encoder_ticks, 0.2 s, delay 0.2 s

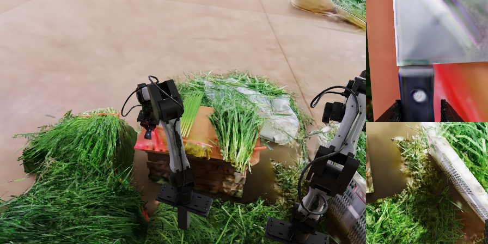R joints -14 76 100 -84 -5 -12, 273 -258 315, 49 -1 -87, -2 -100 1, 94. L joints 45 115 80 -44 2 34, 297 498 29, 17 11 -98, 18 -98 -8, 29. Camera -621 -27 976, 70 27 -65, 36 -93 0
1893,2917,3181,1089,1986,1915,94,2560,3355,2959,1551,2070,2435,29

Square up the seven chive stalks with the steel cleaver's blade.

1893,2917,3181,1089,1986,1915,94,2559,3358,2937,1560,2056,2437,0
